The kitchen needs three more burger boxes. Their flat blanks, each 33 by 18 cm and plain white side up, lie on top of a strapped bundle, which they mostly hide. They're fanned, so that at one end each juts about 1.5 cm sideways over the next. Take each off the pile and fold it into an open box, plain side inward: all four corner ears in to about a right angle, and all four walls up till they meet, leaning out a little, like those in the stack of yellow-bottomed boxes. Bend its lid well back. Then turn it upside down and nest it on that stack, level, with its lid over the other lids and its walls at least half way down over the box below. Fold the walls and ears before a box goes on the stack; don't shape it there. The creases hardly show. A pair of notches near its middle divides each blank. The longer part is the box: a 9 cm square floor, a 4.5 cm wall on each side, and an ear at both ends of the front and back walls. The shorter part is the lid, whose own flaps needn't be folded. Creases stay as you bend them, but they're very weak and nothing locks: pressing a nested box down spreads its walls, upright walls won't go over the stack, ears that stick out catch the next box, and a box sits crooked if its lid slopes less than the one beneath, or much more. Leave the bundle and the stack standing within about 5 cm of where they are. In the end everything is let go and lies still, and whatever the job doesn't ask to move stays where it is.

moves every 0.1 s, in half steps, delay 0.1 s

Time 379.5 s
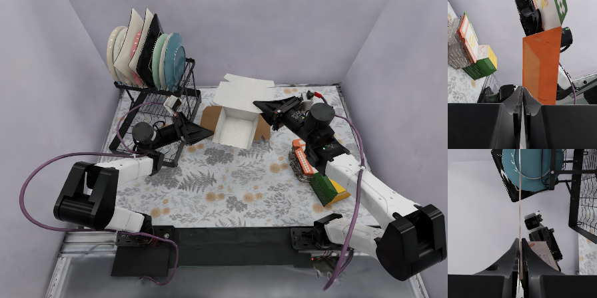C558 R519626371436500577498600498002 L487643356594484529493405468000

L539538479
L541516487
L535506495
L520500502
L508494504
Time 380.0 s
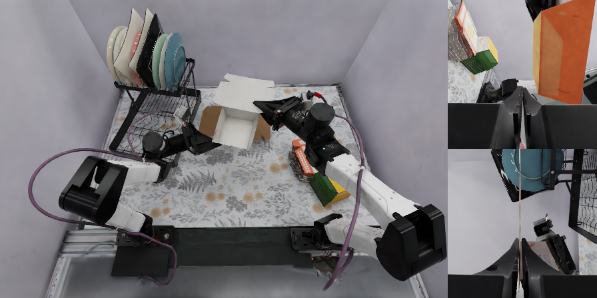C558 R519626371436500577498600498002 L494648350595483525492406467000

L501490504
L498488501
L500490500
L501496502494500502500
L501498502488500504500
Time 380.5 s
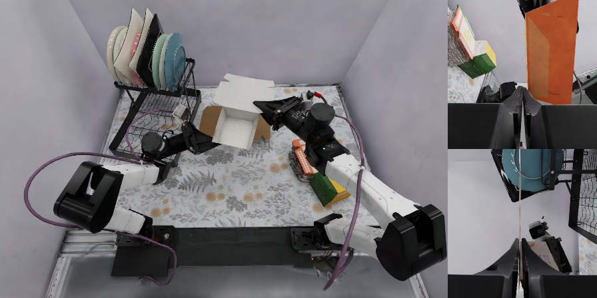C558 R519626371436500577498600498002 L494644349594481527492407465000

L502498499482500507500
L500496497478500508500
L501494494475500507500
L502498499475500507500
L503502503475500507500
